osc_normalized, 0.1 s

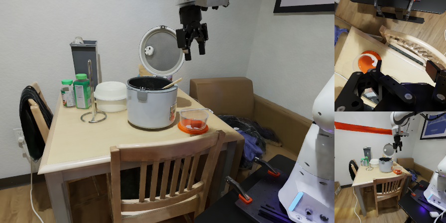R 429 84 393, -16 -17 -97, -13 98 -15, 81. Camera -63 650 506, 68 -62 -40, -65 -75 5

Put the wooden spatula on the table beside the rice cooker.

[0.140, -0.069, -0.051, 0.028, -0.010, 0.081, -0.70]
